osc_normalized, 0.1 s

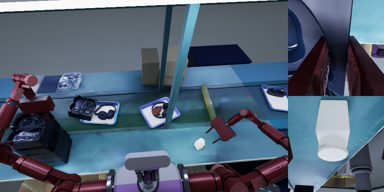R 337 -510 135, -14 53 -84, -96 -28 -1, 79. L 414 598 419, -17 -1 -99, 7 -100 0, 11. Camera -128 17 1215, 65 -4 -76, -7 -100 -1

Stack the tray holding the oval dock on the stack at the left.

[0.000, 0.000, 0.000, 0.000, 0.000, 0.000, -0.74, 0.000, -0.001, -0.013, 0.007, -0.021, 0.002, 1.00]
